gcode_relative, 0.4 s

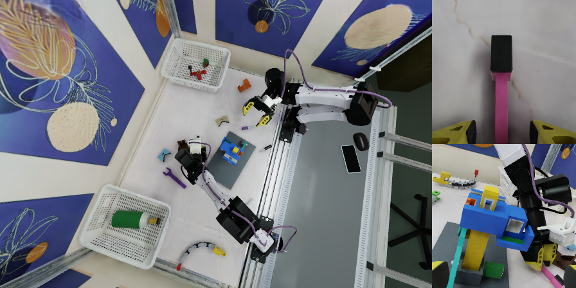R 229 -182 204, 32 94 -6, 91 -30 29, 70. L 444 -20 17, 21 -67 -71, -95 -32 2, 34. Camera 293 115 847, 8 -22 -97, -95 -31 -1

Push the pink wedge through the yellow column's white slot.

T1 G91 G1 X0.0 Y0.0 Z0.0 A0.0 B0.0 C0.0 S70.5
T2 G91 G1 X1.8 Y-4.4 Z-5.4 A-0.3 B0.1 C0.2 S33.8
